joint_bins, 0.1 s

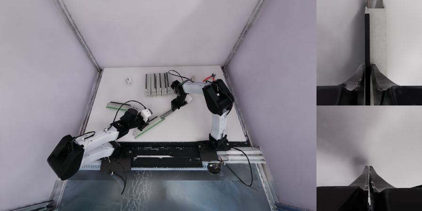R joints 29 114 72 -50 -7 88, 276 -92 22, -9 10 -99, -86 -51 3, 0. L joints -41 60 15 5 14 13, 178 105 55, 40 -68 -62, -86 -50 0, 7. Camera -145 29 852, 49 -1 -87, -7 -100 -3

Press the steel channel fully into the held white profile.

133 128 128 129 128 134 0 128 128 128 128 128 128 0
